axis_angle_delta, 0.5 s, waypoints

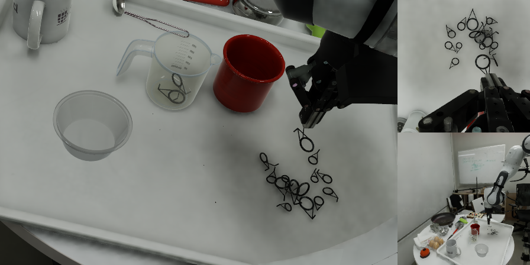R 483 -48 111, 0 0 -100, -33 94 0, 2. Camera -93 177 705, 64 -11 -76, 14 -95 26

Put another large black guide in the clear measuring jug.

position: 3.0 7.7 6.9; rotation: 0.02 -0.05 -1.00 5.5; gripper: 0.0
